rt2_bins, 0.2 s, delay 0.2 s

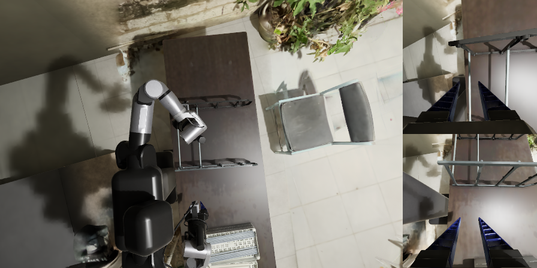R 213 -85 208, -1 54 -84, 100 0 -1, 44. L 163 388 174, -28 35 -89, 95 -3 -31, 47. Camera 277 219 1428, 0 6 -100, 100 -10 -1

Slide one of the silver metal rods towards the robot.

0 128 128 128 128 128 128 149 123 133 115 129 129 128 164
